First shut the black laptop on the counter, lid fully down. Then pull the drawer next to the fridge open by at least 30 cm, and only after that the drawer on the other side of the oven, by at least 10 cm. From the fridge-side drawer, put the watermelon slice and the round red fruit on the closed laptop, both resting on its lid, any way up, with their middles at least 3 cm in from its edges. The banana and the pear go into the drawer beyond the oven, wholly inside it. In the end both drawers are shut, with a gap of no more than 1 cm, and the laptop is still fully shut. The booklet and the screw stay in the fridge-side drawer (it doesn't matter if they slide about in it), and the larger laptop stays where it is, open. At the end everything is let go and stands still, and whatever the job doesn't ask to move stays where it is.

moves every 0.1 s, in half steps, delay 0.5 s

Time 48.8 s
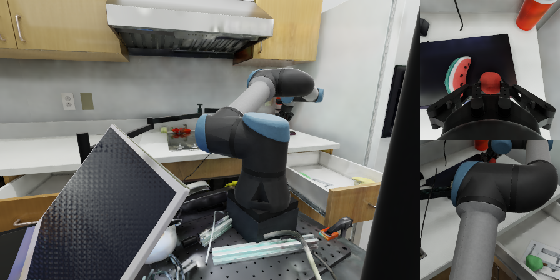C514 R625564602491593537597499525037

R499514498498500501513
R500512500
R499508498
R500504500
hold
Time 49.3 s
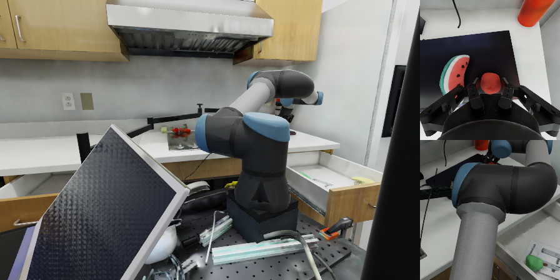C514 R625566602491593537597500524069

hold
hold
hold
hold
hold
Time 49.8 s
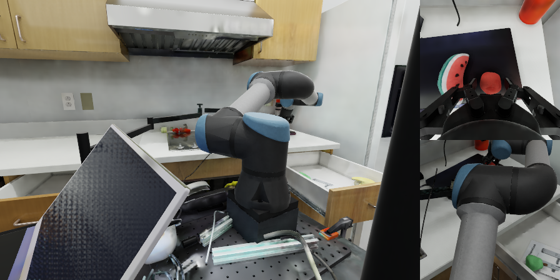C514 R625568602491593536597500524070

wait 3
R501488498
R501474496
R502440491
R504412486
R507406462
R511418445
R515450404
R518472380
R523492353500502500500
R527494352499506498500
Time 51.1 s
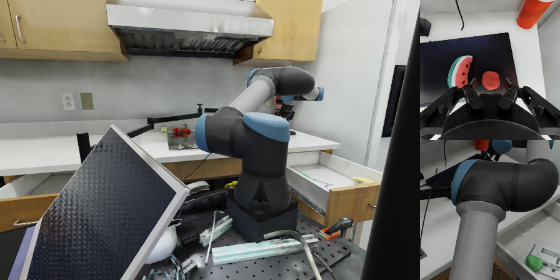C514 R625557599490593535597501524070

R536498349495514497515
R544500349493520496515
R556500352489526497515
R561502354487532498500
R566502357484536496500
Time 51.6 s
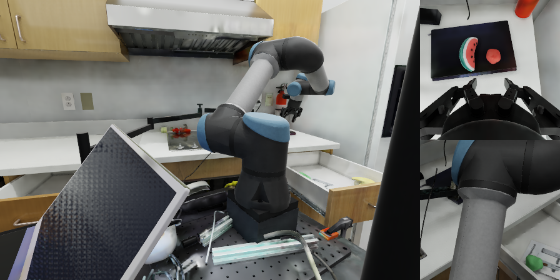C514 R629553573491593535597501523070

R568504356482538497500
R570504358482538495500
R570508358482540497500
R571516360482538497500
R569522360482538497500
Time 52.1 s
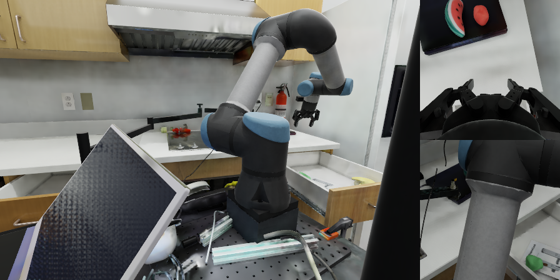C514 R641556539499596527600501503085

R568534365484534496500
R569542367486532496500
R568558373489528497500
R566572378489526497500
R560580392489522499500
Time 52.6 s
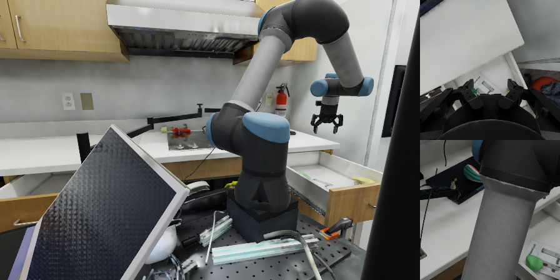C514 R657561508506599511596497474085

R556580402489520499500
R545568420491516498500
R536556433494512500500
R522536456498508499500
R514526469498506501500
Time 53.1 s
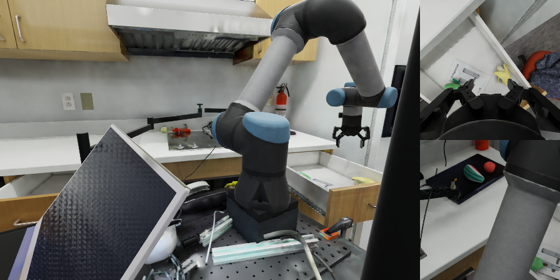C514 R670572483510600500589491456085

R506512486
R502506493
hold
hold
hold
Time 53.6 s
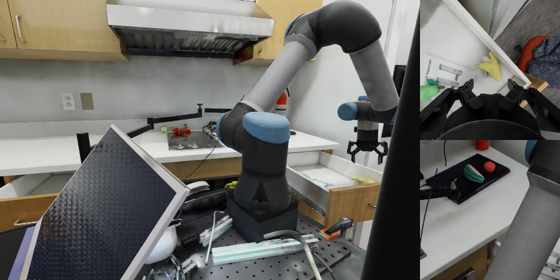C514 R679585467510599494584488448085

R501510496
R503522495
R503554491
R505578488
R507594488
R509594489
R508582491
R507568494
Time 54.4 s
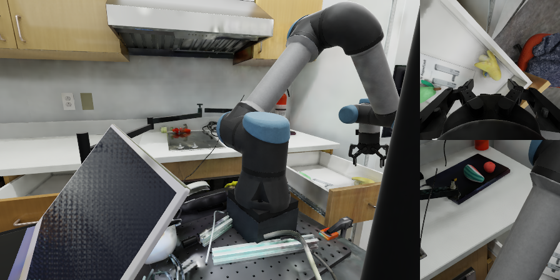C514 R680590466510599494584488447085

R505544496
R504532499
R504514499500500500460
R502506501500500500460
R502498501502500499460
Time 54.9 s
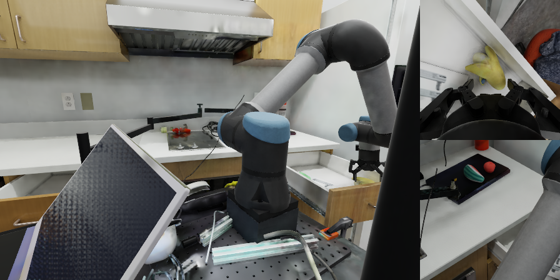C514 R682609463510599493584488446085

R502500501501500498460
R500500500500500500460
R500500500500500500460
R498500501500500500460
hold
